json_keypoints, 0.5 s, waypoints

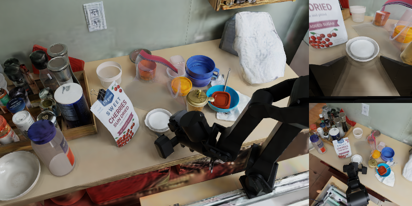R 245 182 17, 78 35 -52, 42 -91 1, 85. Camera -194 347 712, 62 -16 -77, -25 -97 0
{"arm": {"points": [151.4, 140.0, 79.9, 222.7, 230.0, 17.0, 266.6, 134.6, 17.8]}}

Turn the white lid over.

{"arm": {"points": [156.3, 143.3, 71.3, 230.8, 234.3, 13.3, 274.0, 138.0, 13.8]}}
